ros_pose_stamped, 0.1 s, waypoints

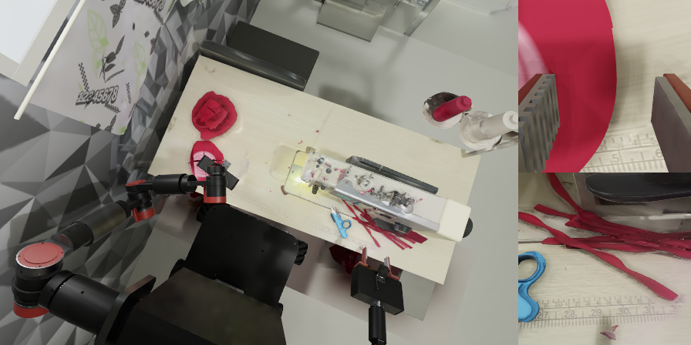R 316 -403 139, 78 1 -63, 0 -100 -1, 70. L 368 200 43, 3 13 -99, -22 -97 -13, 33. Camera 313 15 1044, 12 5 -99, 39 -92 0
right_pose: {position: {x: 0.3162, y: -0.4026, z: 0.1393}, orientation: {x: -0.902, y: -0.001, z: -0.432, w: 0.004}}
right_gripper: {position: 0.0700}
left_pose: {position: {x: 0.3682, y: 0.2000, z: 0.0433}, orientation: {x: -0.992, y: 0.111, z: -0.006, w: 0.066}}
left_gripper: {position: 0.0335}

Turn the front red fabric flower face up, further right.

right_pose: {position: {x: 0.3161, y: -0.4025, z: 0.1393}, orientation: {x: -0.902, y: -0.001, z: -0.432, w: 0.004}}
left_pose: {position: {x: 0.3635, y: 0.2026, z: 0.0277}, orientation: {x: -0.991, y: 0.113, z: -0.011, w: 0.066}}
left_gripper: {position: 0.0315}
